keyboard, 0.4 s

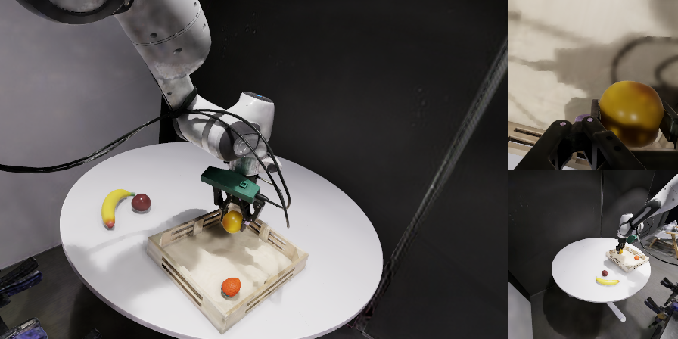R 44 502 683, 1 100 1, -89 0 45, 53. Camera 578, 9 44 89, 98 -20 0

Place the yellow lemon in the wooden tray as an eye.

> f20 w5 q3 x39
